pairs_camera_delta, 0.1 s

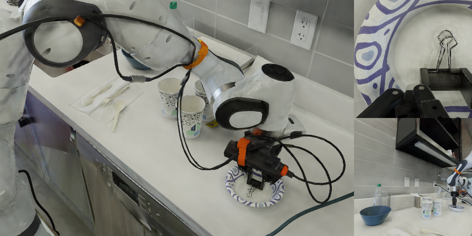R 210 170 995, 0 78 63, -85 -33 42, 34. Camera 782, -1 -78 -63

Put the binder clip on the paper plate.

position x=+1 y=+1 z=+1 rotation rx=+0.1 ry=-0.1 rz=-0.1 grip=-34
